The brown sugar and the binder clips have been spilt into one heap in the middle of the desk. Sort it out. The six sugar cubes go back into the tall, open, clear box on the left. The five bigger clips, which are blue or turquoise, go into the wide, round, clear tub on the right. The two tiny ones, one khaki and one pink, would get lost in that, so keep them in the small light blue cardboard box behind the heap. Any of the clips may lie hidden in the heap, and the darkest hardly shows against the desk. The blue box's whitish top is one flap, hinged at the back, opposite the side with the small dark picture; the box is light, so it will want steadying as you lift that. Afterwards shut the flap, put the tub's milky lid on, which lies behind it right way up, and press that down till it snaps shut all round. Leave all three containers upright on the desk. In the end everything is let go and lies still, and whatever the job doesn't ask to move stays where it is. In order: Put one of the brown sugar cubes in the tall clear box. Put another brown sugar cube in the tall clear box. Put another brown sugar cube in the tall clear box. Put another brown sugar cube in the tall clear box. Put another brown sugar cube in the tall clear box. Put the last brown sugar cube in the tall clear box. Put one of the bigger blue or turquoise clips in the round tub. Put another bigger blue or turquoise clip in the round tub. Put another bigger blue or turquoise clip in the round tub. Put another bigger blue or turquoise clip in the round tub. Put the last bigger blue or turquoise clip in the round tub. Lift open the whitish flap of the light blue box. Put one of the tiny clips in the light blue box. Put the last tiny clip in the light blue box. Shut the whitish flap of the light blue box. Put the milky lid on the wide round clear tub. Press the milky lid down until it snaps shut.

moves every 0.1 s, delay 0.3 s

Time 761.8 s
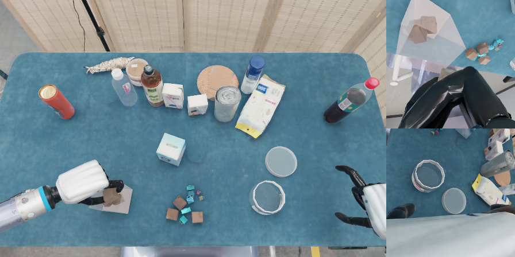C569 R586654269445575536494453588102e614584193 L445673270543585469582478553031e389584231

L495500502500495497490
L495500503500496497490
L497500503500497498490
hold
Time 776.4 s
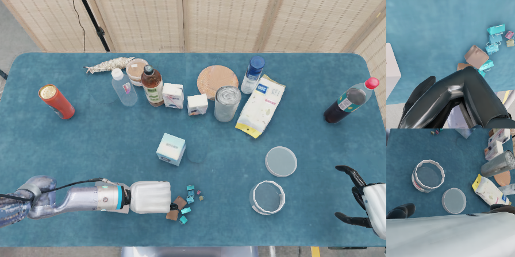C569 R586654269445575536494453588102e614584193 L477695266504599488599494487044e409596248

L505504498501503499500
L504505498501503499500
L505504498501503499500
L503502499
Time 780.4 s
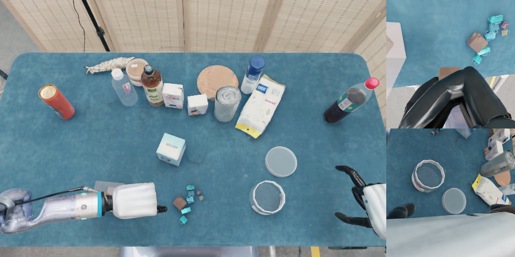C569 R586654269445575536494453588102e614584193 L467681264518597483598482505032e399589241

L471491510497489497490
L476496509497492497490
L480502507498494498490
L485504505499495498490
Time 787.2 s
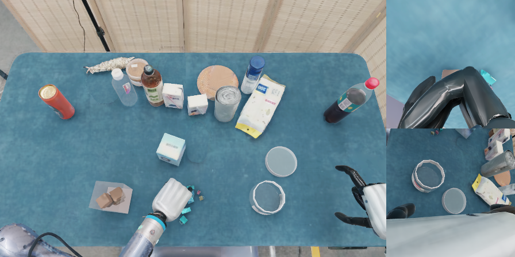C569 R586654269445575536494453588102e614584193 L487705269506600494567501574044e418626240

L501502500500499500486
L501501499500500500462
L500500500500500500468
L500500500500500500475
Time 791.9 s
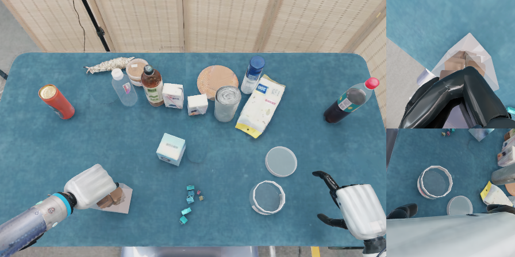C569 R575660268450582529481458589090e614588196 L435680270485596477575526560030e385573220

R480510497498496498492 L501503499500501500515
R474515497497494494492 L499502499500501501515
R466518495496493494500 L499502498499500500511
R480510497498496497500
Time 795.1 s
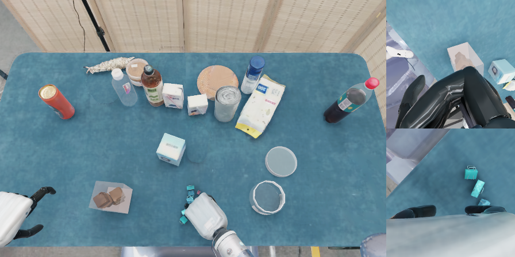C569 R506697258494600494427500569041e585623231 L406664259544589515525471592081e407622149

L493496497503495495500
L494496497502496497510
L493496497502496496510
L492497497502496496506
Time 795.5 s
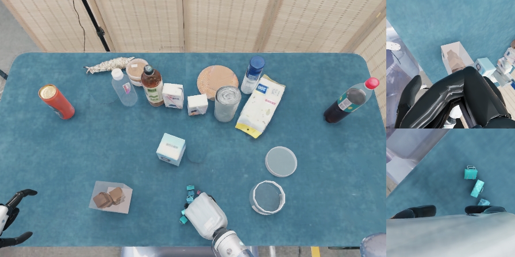C569 R506697258494600494427500569041e585623231 L401662257551582526511464593089e413625147

L494498497502496496500
L495498498502497497500
L495497498501497497500e501497497
L495497498501497497500e501496497
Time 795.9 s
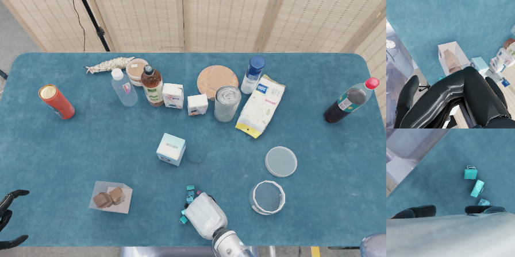C569 R506697258494600494427500569041e585623231 L398661256553579531504461592096e416626146

L496498497501498498500
L498500498
hold
hold
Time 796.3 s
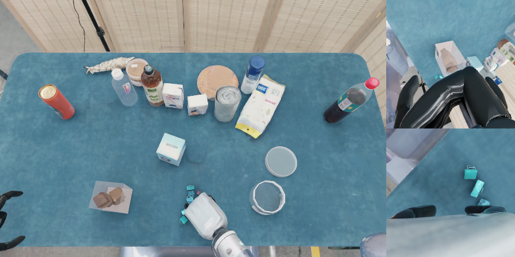C569 R506697258494600494427500569041e585623231 L396660255555576534499459591096e417626145

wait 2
R486502498500498500500
R471504495500496500500
R472504495500497501500
R483511497500498500500
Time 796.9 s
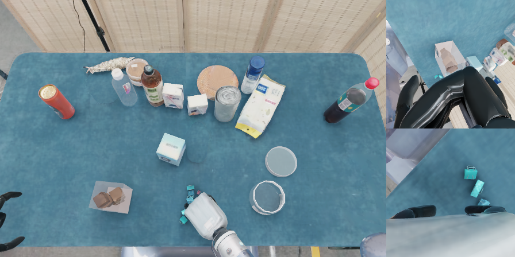C569 R504697258495600494427500568041e583625231 L396660255555576535499459591096e417626145

R489517499500498500500
R490517498499497500500
R493511498
R495510498
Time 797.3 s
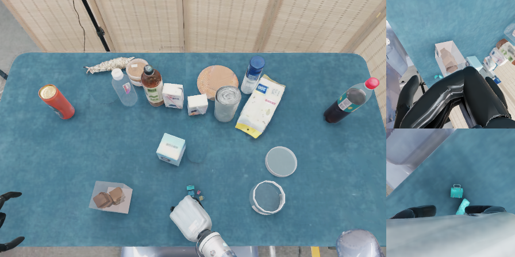C569 R495701257494600493424500565041e577629233 L396660255555576535499459591096e417626145

R497510498500499500500
R498509499
R499508499
R499507499
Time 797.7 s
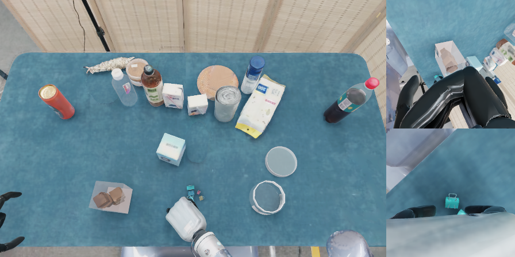C569 R493706256495600493423500563041e574631232 L396660255555576535499459591096e417626145

R500507499500499500483
R500508499500499500483
R500507499
R500503499500500500479
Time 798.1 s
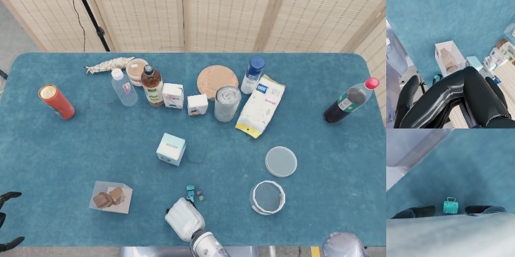C569 R492708256495600493422500563029e573632231 L396660255555576535499459591096e417626145

R501502499500500500478
R501502499500500500485
R501501499500500500485
R501501499499500500485
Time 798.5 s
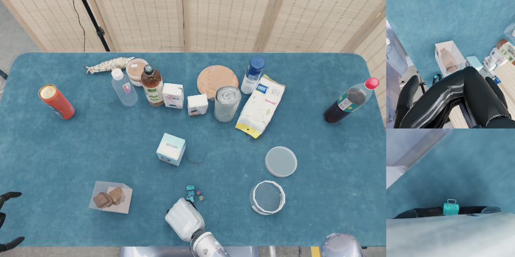C569 R492710256495600493422500563019e573632231 L396660255555576535499459591096e417626145

R501501499
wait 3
R503486500
R505470501
R516471509503501502490
R527481512504502503490
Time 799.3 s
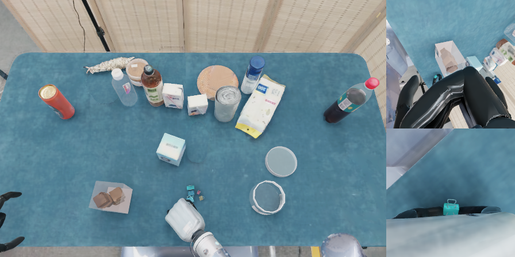C569 R493709255495600492422502562019e575631231 L396660255555576535499459591096e417626145

R533486511504502502490
R530486510504501503490
R531487510504502503490
R532487511504502503490
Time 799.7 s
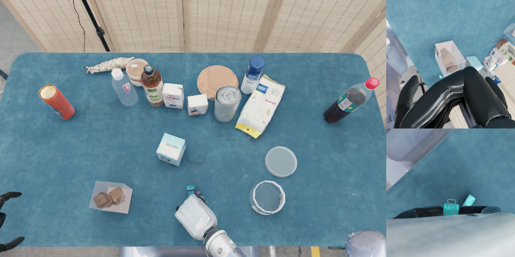C569 R503699259492600495423497564019e584624231 L396660255555576535499459591096e417626145

R518492507503500502490
R519492507503500501490
R526489508503501502490
R534488512505502502490
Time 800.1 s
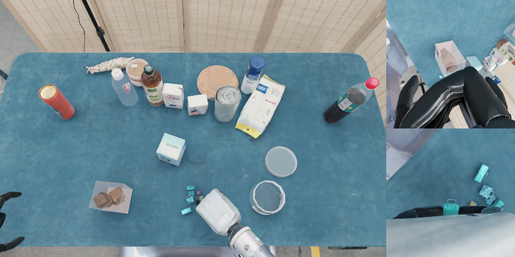C569 R514696263488599499426492566019e594616227 L396660255555576535499459591096e417626145

R519492506503500501490
R520494506503500500490
R525492508503500503490
R534492512505501502490
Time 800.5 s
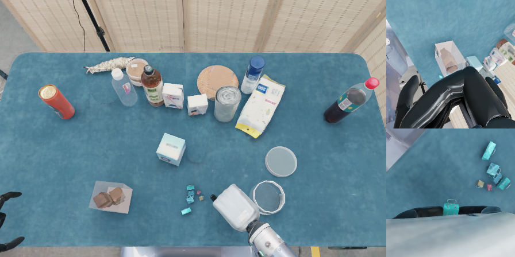C569 R525692266485599502428488568019e601610223 L396660255555576535499459591096e417626145

R520494507504500500490
R520496506503500501490
R526497508503501503490
R533499511505501501490
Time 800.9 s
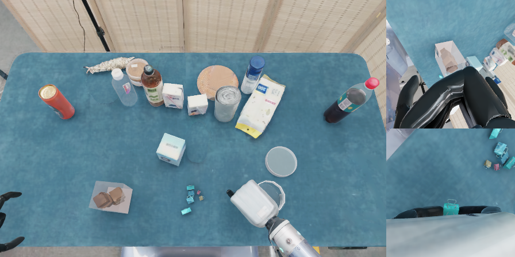C569 R536690269482598505429483569019e605605219 L396660255555576535499459591096e417626145

R519498506504500501490
R515499505503500500490
R514499505
R515499505502500501490
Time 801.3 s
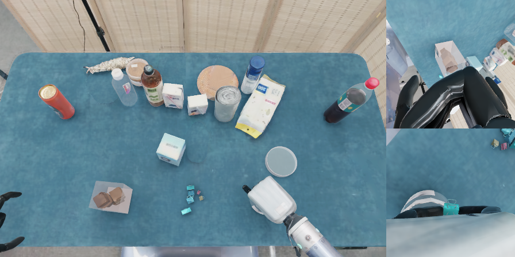C569 R546690272479597509432479570019e606603217 L396660255555576535499459591096e417626145

R511499504
R508500503502500501490
R505499502
R504499501
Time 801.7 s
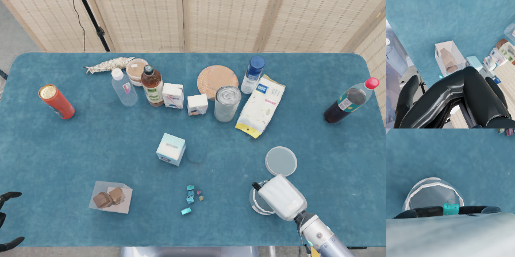C569 R553691274477597510433477570019e607603216 L396660255555576535499459591096e417626145

R504499502502499501490
R505499502
R504499501
hold
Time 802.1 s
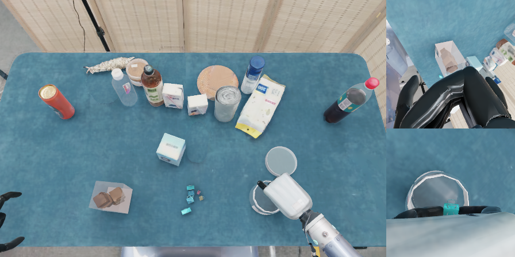C569 R556691275476597511433475570019e607603216 L396660255555576535499459591096e417626145

hold
R498498499
R498498499
hold
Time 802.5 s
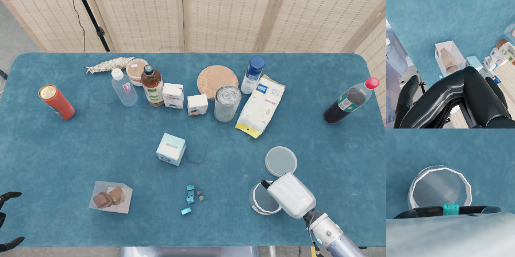C569 R557691275476596512433475570019e607604215 L396660255555576535499459591096e417626145

hold
hold
hold
R500507500
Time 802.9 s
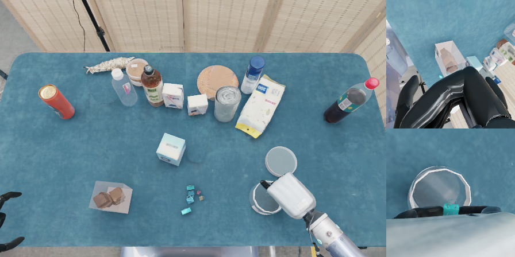C569 R557691275476596512433475570019e607605215 L396660255555576535499459591096e417626145

R500513501
R499516500
R499516500
R499510499501500500514
R499503499501500500514
R499500500500500501510
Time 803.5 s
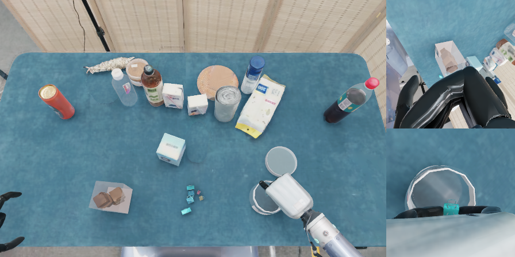C569 R557697275476596512433475570019e606608215 L396660255555576535499459591096e417626145

hold
hold
hold
R492485500500496499505
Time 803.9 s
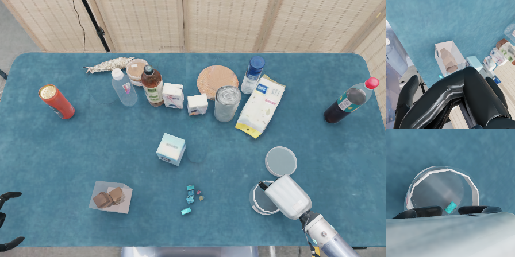C569 R557697275476596513433474570023e605610215 L396660255555576535499459591096e417626145

R485469499500492498505
R476477500500487497507
R469493499499483495506
R466500498498481495508
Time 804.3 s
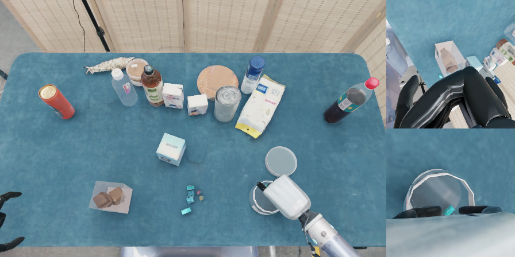C569 R554691275476596511429475566024e605606218 L396660255555576535499459591096e417626145

R467499499499481496507
R468501499500481495507
R467502498499481495506
R467504498499481495507
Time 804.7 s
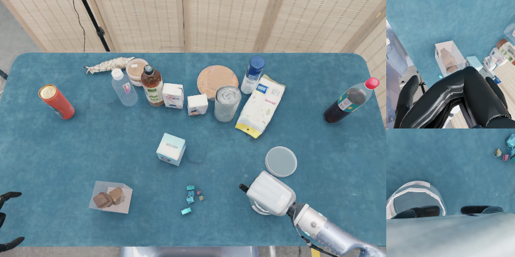C569 R540689274480598504413480545031e601599227 L396660255555576535499459591096e417626145

R467505499500480495506
R467507499499480495506
R467508499500481495505
R468509499500481496505
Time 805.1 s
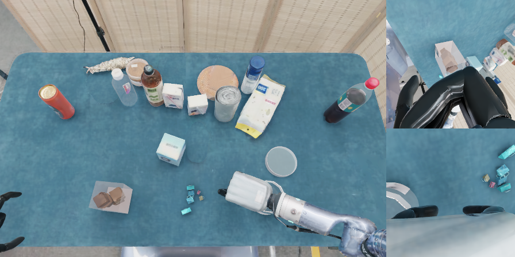C569 R526691273486599498403487520036e591597237 L396660255555576535499459591096e417626145

R468511498499481496500
R470511498500482496505
R474509498500485497500
R480507499500488497500
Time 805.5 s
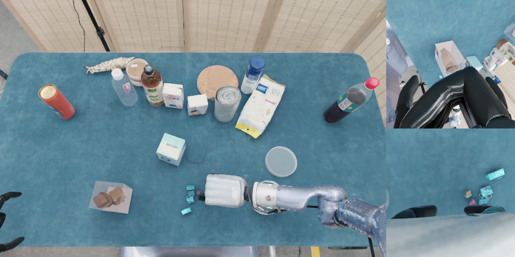C569 R513695273494600493400493493039e577599245 L396660255555576535499459591096e417626145

R489504499500493498500
R491503499500494499500
R491504499500494499500
R489503499500494499500
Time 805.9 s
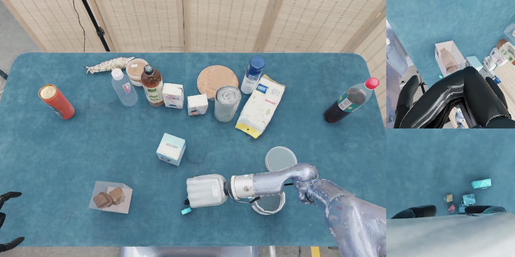C569 R505698272499600493403497476040e566603249 L396660255555576535499459591096e417626145

R492503499500495499500
R493502499500496499500
R494503499499496499500
R493502500500496499500
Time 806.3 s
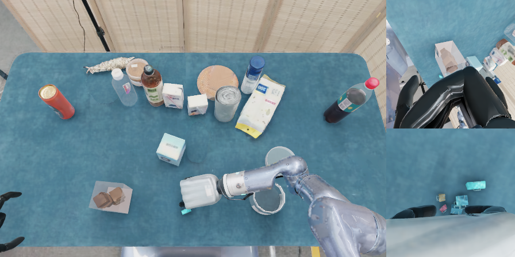C569 R501699272501600493405499469040e561606249 L396660255555576535499459591096e417626145

R493502499500496499500
R496501499
hold
hold
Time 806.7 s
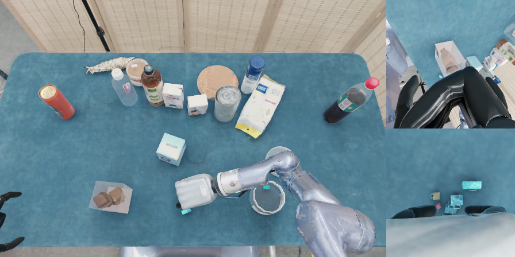C569 R498700272503600492407500464040e558609249 L396660255555576535499459591096e417626145

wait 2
R494500487500499500505
R489500476500499500505
R489498478
R494505490
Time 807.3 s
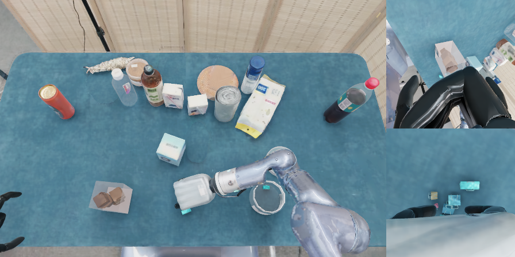C569 R498701270503600493407500462041e557608249 L396660255555576535499459591096e417626145

R497512497
R498513498
R498510497
R499509498
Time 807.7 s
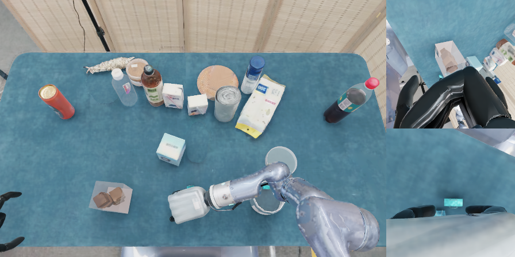C569 R494703263503600492408500462042e557605250 L396660255555576535499459591096e417626145

R500508500
R501507500
R501507499
R501507499
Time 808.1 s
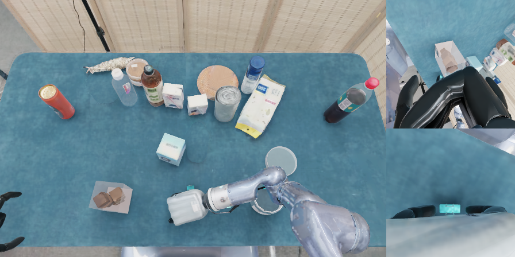C569 R494706263503600492407500462042e556610249 L396660255555576535499459591096e417626145

R500505499500501500486
R500502500500501500486
R501502500500500500462
R501501501500500500469
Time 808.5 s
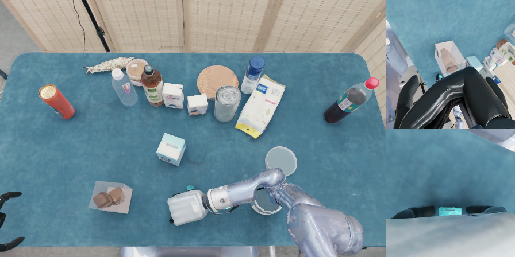C569 R494709262503600492407500462041e556612248 L396660255555576535499459591096e417626145

R501500500500500500476
R500500500500500500476
R501500501500500500476
hold
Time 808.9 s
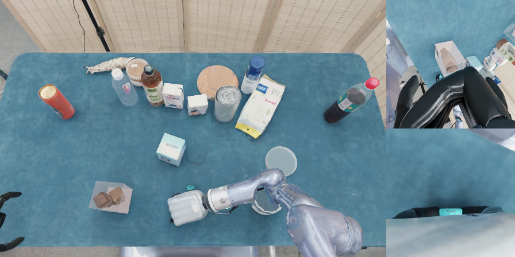C569 R494709262503600492407500462028e556613248 L396660255555576535499459591096e417626145

hold
hold
hold
hold
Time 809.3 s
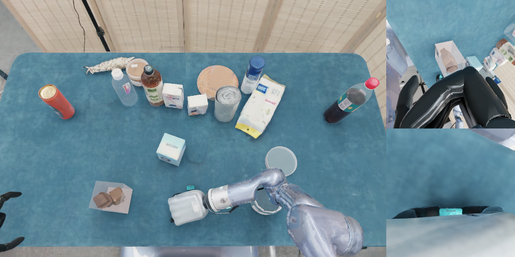C569 R494709262503600492407500462028e557610248 L396660255555576535499459591097e417626145

hold
R506486501499503500490
R512472501497506500490
R521474507496510501490
R529483508494513501490
R525491505495511500490
R524491505495511500490
R529489505493513501490
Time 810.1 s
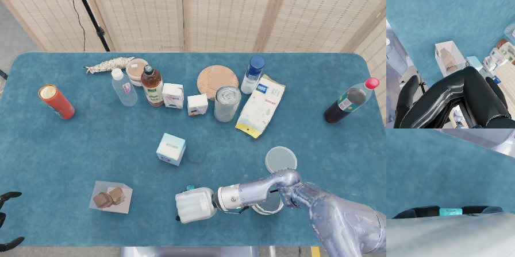C569 R503700263501599485403497475028e564603249 L396660255555576535499459591097e417626145

R526491506495511501490
R525490504495511501490
R529488504493513501490
R525491506495511500490
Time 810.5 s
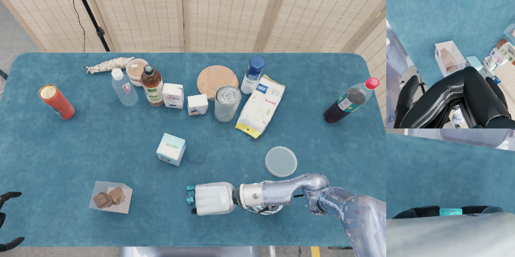C569 R513697265498597477401495490028e573598247 L396660255555576535499459591097e417626145

R524491505495510500490
R530490504493513501490
R526493505495511501490
R525495504495511501490
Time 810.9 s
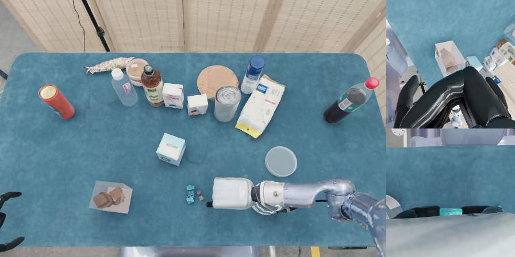C569 R524693266493595469400495507028e580595245 L396660255555576535499459591097e417626145

R531494506494513501490
R527496506496510500490
R525498505496510500490
R526499504494511501490
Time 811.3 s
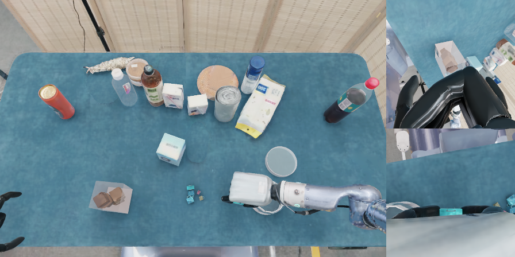C569 R536690268485591462403495525028e586594241 L396660255555576535499459591097e417626145

R528501505495511500490
R514500504498506500490
R512500503499504500490
R513500504498505500490
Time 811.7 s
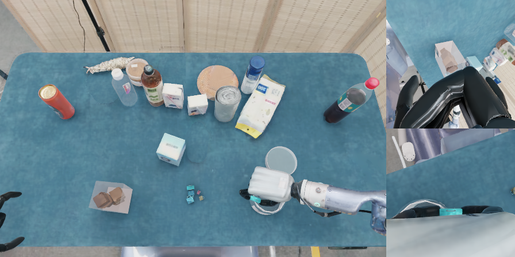C569 R546690269479588457408497539028e590594238 L396660255555576535499459591097e417626145

R513501503497505500490
R510500503498504500490
R508500502499504500490
R507500502499504500490
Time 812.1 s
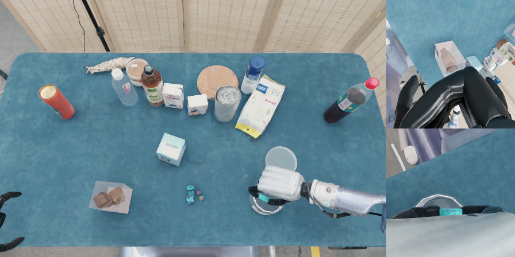C569 R551691270476586456411499545028e592594237 L396660255555576535499459591097e417626145

R508500502499503500490
R508500502499503500490
R507500502499503500490
R504500502
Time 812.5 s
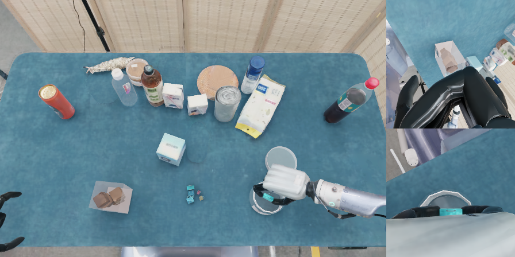C569 R554691270474586455413500549028e593595236 L396660255555576535499459591097e417626145

R502500502
hold
hold
hold
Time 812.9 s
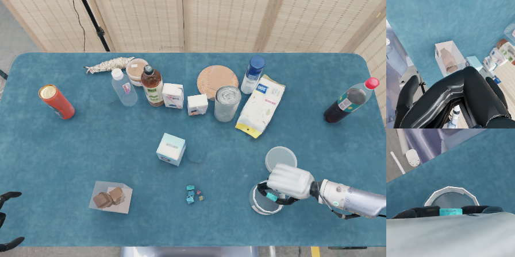C569 R556691270473585455414500551028e594595235 L396660255555576535499459591097e417626145

R500505501
R500511501
R500515500
R499514500
R499508500500500501514
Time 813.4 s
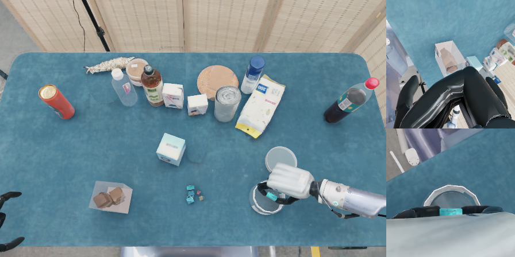C569 R556693271473585455414500551028e594598235 L396660255555576535499459591097e417626145

R499501501500500501514
R500499501500500500511
hold
hold
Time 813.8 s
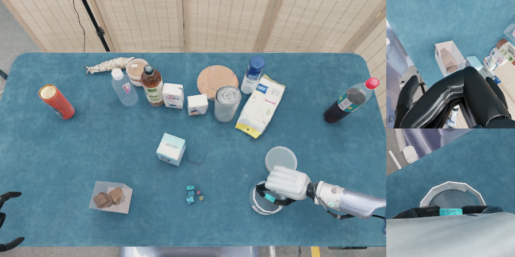C569 R556697270473585455414500552030e593602235 L396660255555576535499459591097e417626145

hold
hold
R490487503502497500500
R480474504505494499500
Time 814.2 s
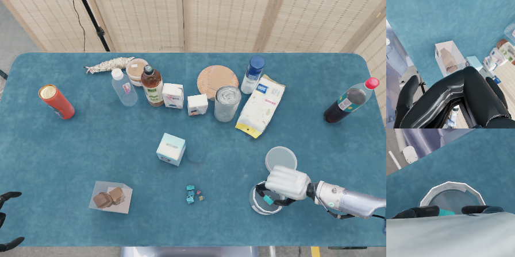C569 R556697271473585455414500552032e593601235 L396660255555576535499459591097e417626145

R471480507507491499500
R467493507507490499500
R471499504506491499500
R470500504506491499505
